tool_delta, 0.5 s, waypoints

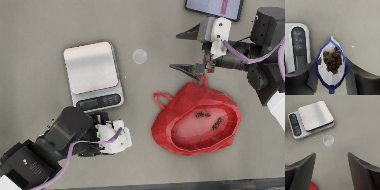R 130 565 114, -92 35 20, 21 0 98, 68. L -49 662 -76, 63 77 12, 20 -1 -98, 46. Camera 706, 9 100 2, 100 -9 0

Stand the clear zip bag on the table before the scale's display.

R500500500500500500501 L502494506501500501493
